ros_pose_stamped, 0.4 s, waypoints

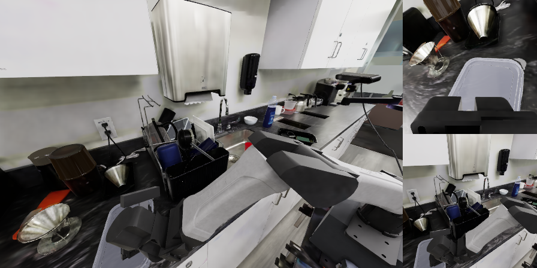R 358 555 176, 78 39 -48, 19 -89 -42, 0. Camera 84 463 620, 75 -47 -47, -53 -84 -1
pose: {position: {x: 0.3580, y: 0.5555, z: 0.1757}, orientation: {x: -0.861, y: 0.015, z: -0.451, w: 0.235}}
gripper: {position: 0.0000}

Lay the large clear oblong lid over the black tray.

pose: {position: {x: 0.2784, y: 0.5680, z: 0.1697}, orientation: {x: -0.873, y: -0.005, z: -0.423, w: 0.242}}
gripper: {position: 0.0009}
